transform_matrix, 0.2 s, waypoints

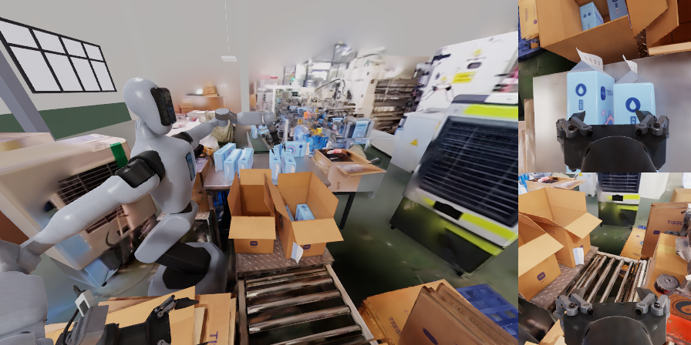R 305 -568 180, 70 39 -60, 50 -87 1, 90. L 650 476 210, 30 -19 -93, -95 5 -32, 89. Camera 440 -743 682, 3 88 -47, 100 -3 0
right matrix: 0.513 0.499 0.698 0.305 0.307 -0.866 0.394 -0.568 0.801 0.013 -0.598 0.180; gripper: 0.090
left matrix: -0.102 -0.948 0.303 0.650 -0.981 0.047 -0.186 0.476 0.162 -0.316 -0.935 0.210; gripper: 0.089

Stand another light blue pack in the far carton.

left matrix: -0.103 -0.950 0.296 0.631 -0.983 0.051 -0.178 0.544 0.154 -0.310 -0.938 0.207; gripper: 0.090
